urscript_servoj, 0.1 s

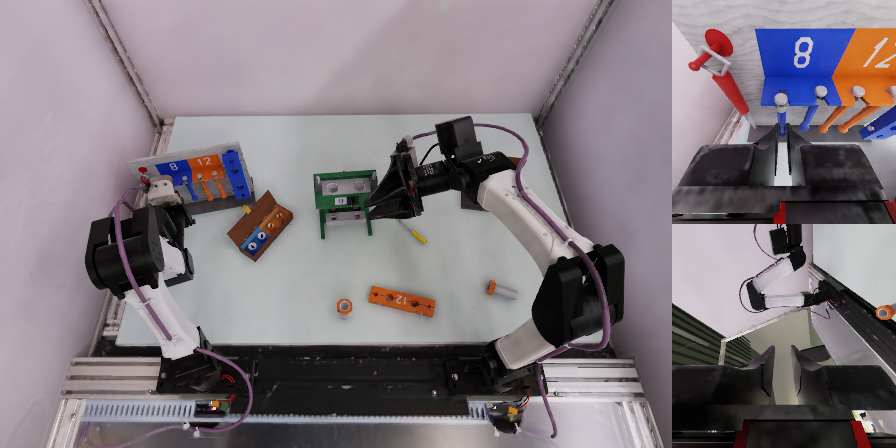R joints 20 89 75 -35 -72 59, 243 -38 311, -12 96 -24, -25 -26 -93, 26. L joints 19 109 27 74 6 1, 415 431 78, 96 22 -15, 22 -98 0, 10. Camera -179 16 960, 51 2 -86, 1 -100 -1
servoj([0.3447, 1.5509, 1.3086, -0.6115, -1.2514, 1.0313]) # right
rq_move(176) # right
servoj([0.3394, 1.9104, 0.4670, 1.2836, 0.1096, 0.0258]) # left
rq_move(226) # left

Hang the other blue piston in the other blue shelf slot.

servoj([0.3337, 1.9159, 0.4854, 1.2704, 0.1086, 0.0255]) # left
rq_move(255) # left
